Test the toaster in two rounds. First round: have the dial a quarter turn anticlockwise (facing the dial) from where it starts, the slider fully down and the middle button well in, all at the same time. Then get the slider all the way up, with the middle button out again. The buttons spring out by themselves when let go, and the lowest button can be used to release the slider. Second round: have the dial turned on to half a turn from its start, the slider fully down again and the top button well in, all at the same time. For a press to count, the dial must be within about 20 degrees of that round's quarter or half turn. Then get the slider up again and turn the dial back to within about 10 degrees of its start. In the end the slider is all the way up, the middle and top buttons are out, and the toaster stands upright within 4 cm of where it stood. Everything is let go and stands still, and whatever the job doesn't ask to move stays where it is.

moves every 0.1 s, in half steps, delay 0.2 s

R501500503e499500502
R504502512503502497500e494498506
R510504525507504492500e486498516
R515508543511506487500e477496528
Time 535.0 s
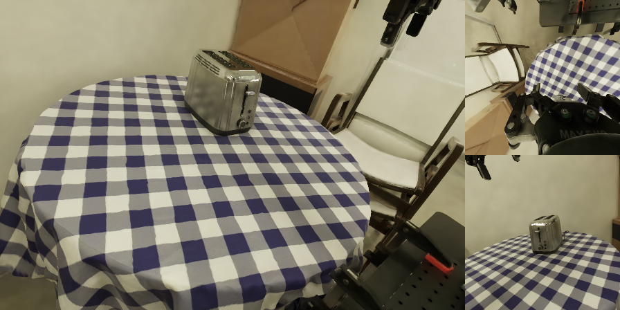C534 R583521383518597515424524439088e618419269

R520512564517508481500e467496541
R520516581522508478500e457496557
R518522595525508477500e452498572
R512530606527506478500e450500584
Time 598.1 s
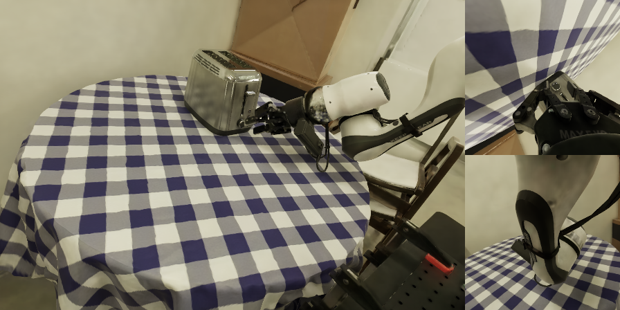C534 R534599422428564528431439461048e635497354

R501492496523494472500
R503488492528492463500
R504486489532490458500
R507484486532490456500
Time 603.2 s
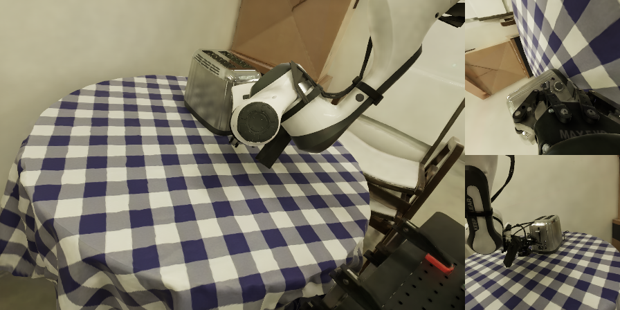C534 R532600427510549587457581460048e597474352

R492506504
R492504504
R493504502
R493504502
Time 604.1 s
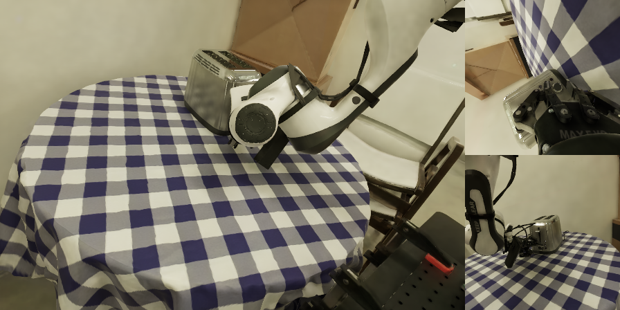C534 R532601428510549587458581459040e597476353

R499506497499500502474
R497506497499500504475
R499506496495500509475
R499506496491500514475
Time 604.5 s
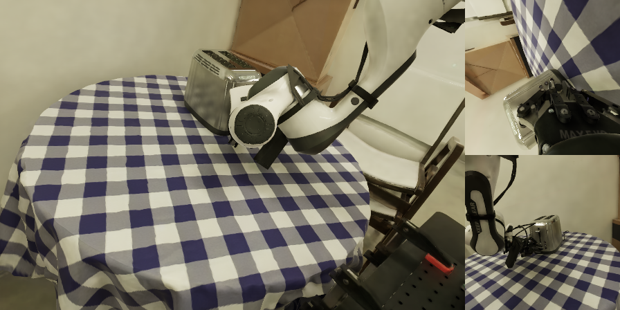C534 R532601429511548587458582460025e597476353

R500508494486502523490
R500508494481502529490
R501508492476504538490
R503508492473504541490
R501508492470506545490
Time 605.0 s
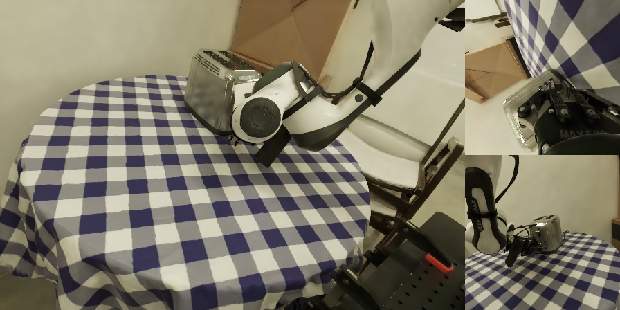C534 R532602429507553584452576457025e600475353

R501508492469506546490
R501508492468506548490
R501506492468506548490
R503506492469508546490
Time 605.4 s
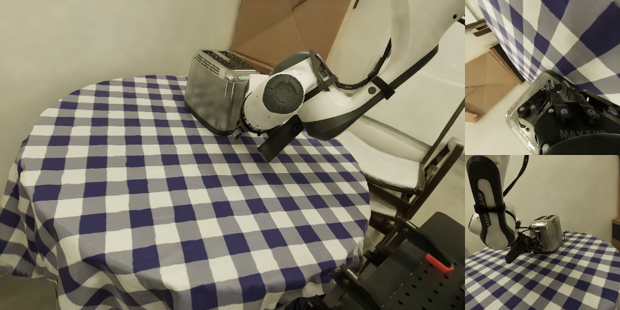C534 R531602428497565576437558448025e609474353

R503506492467508546490
R503506492467510546490
R503506492467510546490
R503506492467510546490
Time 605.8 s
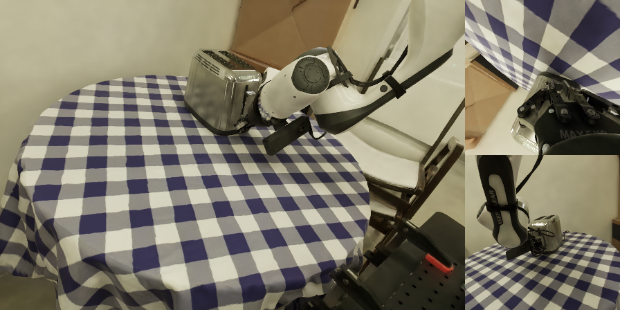C534 R531602428483574565426534442025e618476354

R503506492467512546490
R503506492466512548490
R503504492465512547490
R503504492463512546490
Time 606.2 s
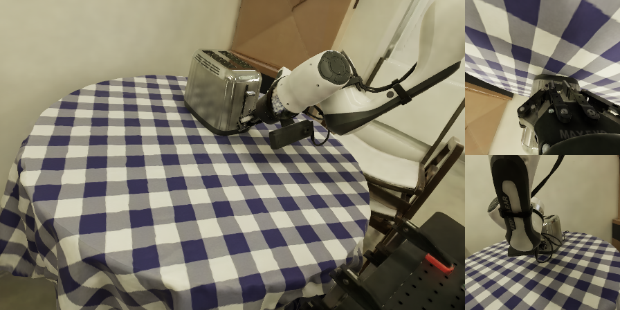C534 R530602428467577555420508440025e626482354

R503504492463512546490
R503504492465512545490
R504504495466512543490
R504504495467510539490
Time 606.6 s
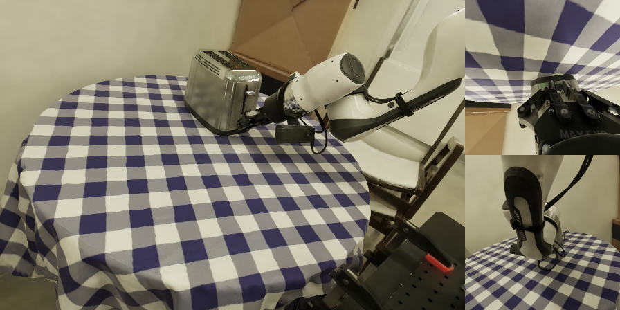C534 R530602427451576543420481444025e632490354

R504504495470510536490
R504504495474508531490
R503504497476508528490
R501504496476508526490
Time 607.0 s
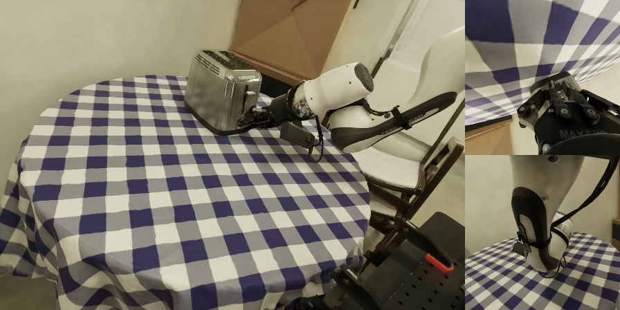C534 R530602427438570535425457450025e632496355

R501504498477508524490
R501504498478510520490
R500504500479510518490
R500504500482510515490
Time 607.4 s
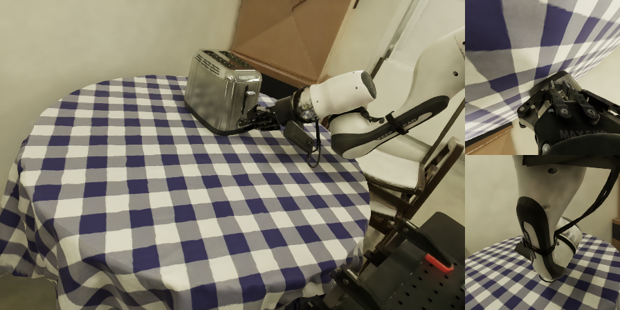C534 R529602427430565529430445454025e628499356

R497504501485510512490
R499502502487510508524
R499498502487510506524
R507496492488510504524
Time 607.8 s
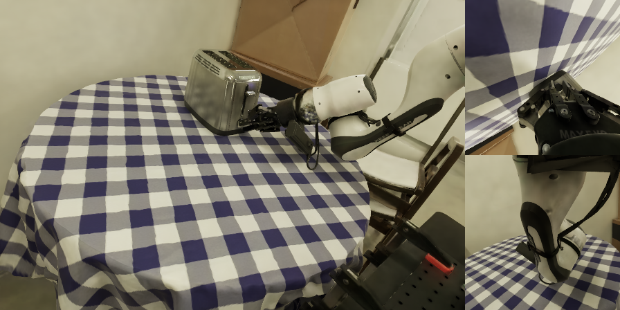C534 R529602427426562527433440456025e625501356

R516490484490508505516e539494492
R532476475492508504520e565482484
R545466469492508504513
R553464470493510502511
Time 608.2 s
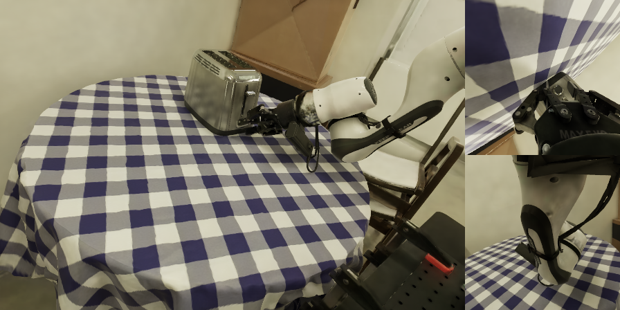C534 R530602425426562526434438457049e627502356

R544468471494508500500
R547460468495506496526
R552448465498504495526
R543454473498504493524
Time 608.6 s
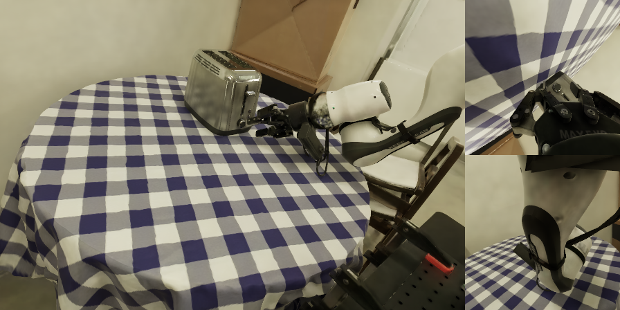C534 R536600422424559526435435460063e636501354

R534462480499504491514
R522476484499504491505
R511482487498502493500
R506486489498502493500
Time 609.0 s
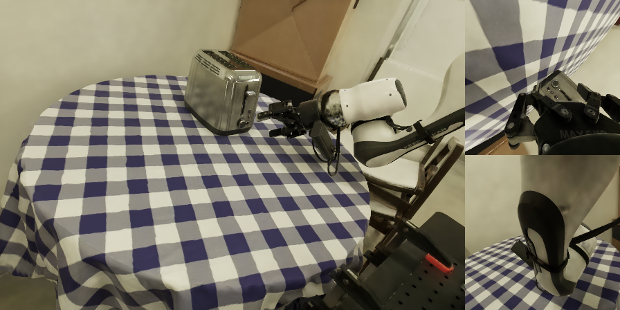C534 R541596419424559527435434461088e642497351

R505486493500502494500
R506486496500502494500
R506488496
R508494496
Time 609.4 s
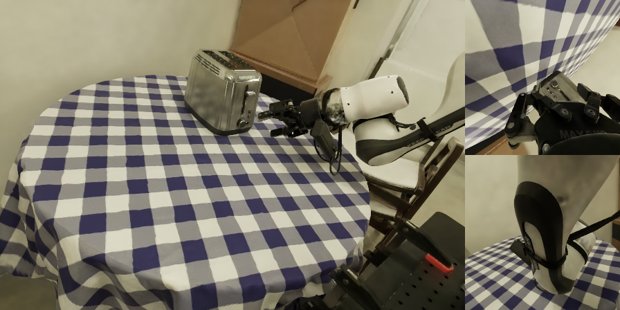C534 R541595418425560527434436461088e642495351

R505498498
hold
R497504501
R495504502
